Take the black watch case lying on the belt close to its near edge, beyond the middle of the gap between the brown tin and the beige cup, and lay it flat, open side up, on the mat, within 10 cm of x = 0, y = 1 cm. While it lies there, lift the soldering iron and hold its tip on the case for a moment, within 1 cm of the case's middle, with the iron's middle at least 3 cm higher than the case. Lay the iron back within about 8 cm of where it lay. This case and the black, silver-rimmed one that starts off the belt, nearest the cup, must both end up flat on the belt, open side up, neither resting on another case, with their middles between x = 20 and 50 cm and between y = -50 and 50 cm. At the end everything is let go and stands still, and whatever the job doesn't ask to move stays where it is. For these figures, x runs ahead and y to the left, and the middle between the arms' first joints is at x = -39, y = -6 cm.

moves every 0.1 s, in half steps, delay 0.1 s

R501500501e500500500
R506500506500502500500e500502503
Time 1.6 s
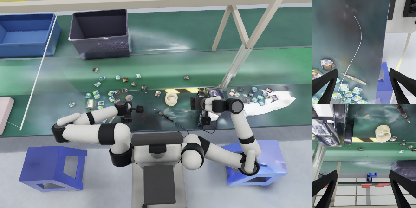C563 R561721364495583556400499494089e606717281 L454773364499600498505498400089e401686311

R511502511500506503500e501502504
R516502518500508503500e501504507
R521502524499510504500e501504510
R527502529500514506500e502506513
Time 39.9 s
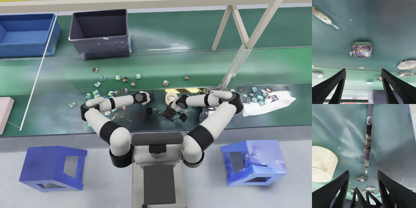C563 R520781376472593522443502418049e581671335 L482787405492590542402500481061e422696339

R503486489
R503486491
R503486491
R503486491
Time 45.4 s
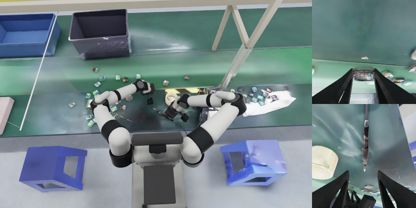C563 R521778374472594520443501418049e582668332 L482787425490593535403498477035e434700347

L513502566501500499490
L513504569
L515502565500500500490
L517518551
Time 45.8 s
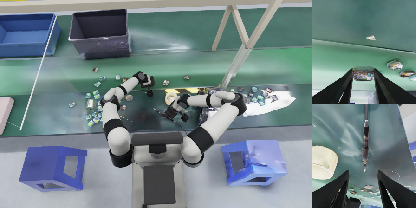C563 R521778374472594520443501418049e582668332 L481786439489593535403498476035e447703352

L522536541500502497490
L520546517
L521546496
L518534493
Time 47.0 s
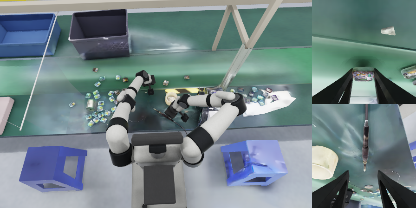C563 R521778374472594520443501418049e582668332 L483796445490593535403499476035e462709356

L508506497500500500520
L508504497500502500515
L506502500
hold
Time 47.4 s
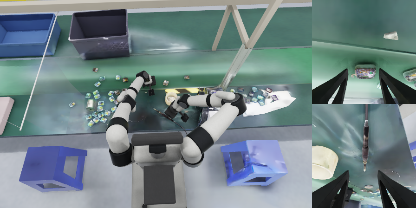C563 R521778374472594520443501418049e582668332 L483796445490593535403499476053e462710356

L504502499
L504502499
L501480499
L501458499
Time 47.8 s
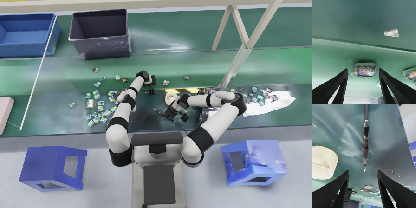C563 R521778374472594520443501418049e582668332 L485797443491594534403499477053e461708355

L492428500
L480408503504496501500
L480414497
L480426495
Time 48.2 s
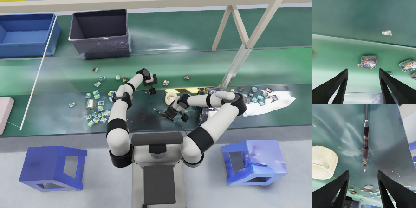C563 R521778374472594520443501418049e582668332 L487784441493594534403501478053e456700355

L482460496
L484486502
L489498503
L490498501
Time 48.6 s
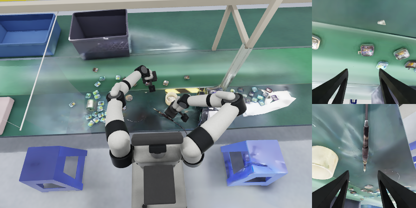C563 R521778374472594520443501418049e582668332 L486778441493593535403500478053e451695354

L490500501
L490500501
L492500500
L493500501
hold
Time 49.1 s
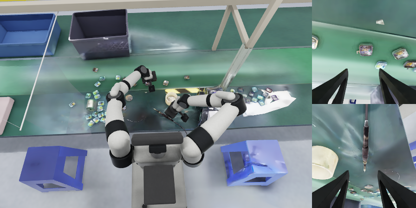C563 R521778374472594520443501418049e582668332 L485778441491593535403500477053e451695354

hold
hold
hold
hold
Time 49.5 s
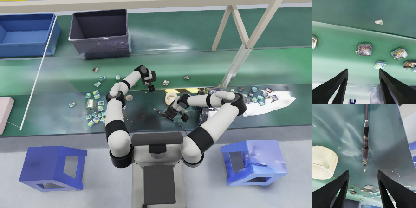C563 R521778374472594520443501418049e582668332 L485778441491593535403500477053e451695354

hold
hold
hold
hold
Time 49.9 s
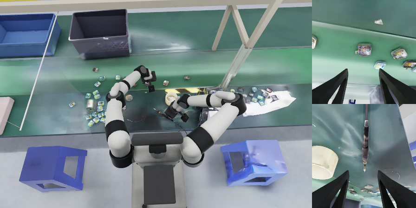C563 R521778374472594520443501418049e582668332 L485778441491593535403500477053e451695354

hold
hold
hold
hold
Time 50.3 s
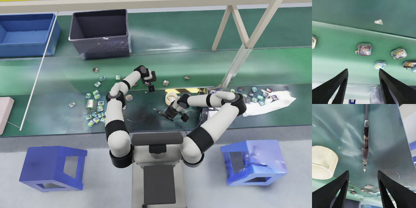C563 R521778374472594520443501418049e582668332 L485778441491593535403500477053e451695354

done
